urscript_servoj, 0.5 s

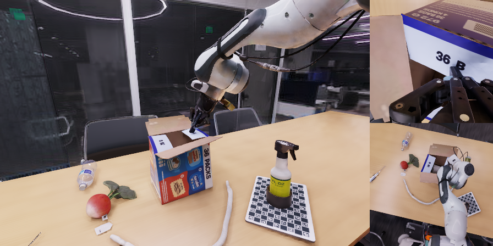R joints 1 25 5 -99 27 140 -112, 728 121 251, 28 33 -90, -94 -9 -33, 0. Camera 70 440 512, 88 -38 -30, -40 -92 -2
servoj([0.0213, 0.4375, 0.0840, -1.7301, 0.4648, 2.4449, -1.9633])
rq_move(255)

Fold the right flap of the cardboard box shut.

servoj([0.0006, 0.4653, 0.1015, -1.7006, 0.5074, 2.4451, -1.9870])
